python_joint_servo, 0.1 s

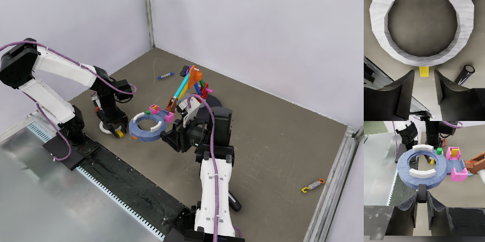R joints 28 43 29 -10 -63 -14, 117 -77 209, -6 98 -19, 99 3 -14, 16. L joints -28 70 30 -50 -2 -105, 131 204 16, 0 3 -100, 97 -23 -1, 38. Camera -230 -399 776, 54 42 -73, 60 -80 -1
right.servo_j([0.485, 0.752, 0.506, -0.175, -1.095, -0.253])
right.gripper.move(0.016)
left.servo_j([-0.482, 1.228, 0.518, -0.872, -0.035, -1.824])
left.gripper.move(0.038)

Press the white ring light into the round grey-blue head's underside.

right.gripper.move(0.000)
left.servo_j([-0.480, 1.229, 0.514, -0.863, -0.035, -1.822])
left.gripper.move(0.039)
